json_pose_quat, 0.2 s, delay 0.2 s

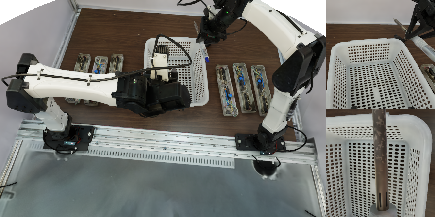R 351 -128 201, 16 37 -92, 7 -93 -36, 23. L 158 4 266, 90 -21 -38, -18 -98 11, 43. Camera -201 4 776, 40 1 -92, 5 -100 1
{"right": {"position": [0.351, -0.128, 0.201], "rotation": [0.185, -0.979, -0.021, -0.084], "gripper": 0.023}, "left": {"position": [0.158, 0.004, 0.266], "rotation": [0.097, 0.828, -0.046, 0.550], "gripper": 0.043}}

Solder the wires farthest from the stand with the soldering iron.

{"right": {"position": [0.327, -0.068, 0.215], "rotation": [0.281, -0.947, 0.147, -0.047], "gripper": 0.000}, "left": {"position": [0.158, 0.003, 0.266], "rotation": [0.097, 0.829, -0.047, 0.549]}}
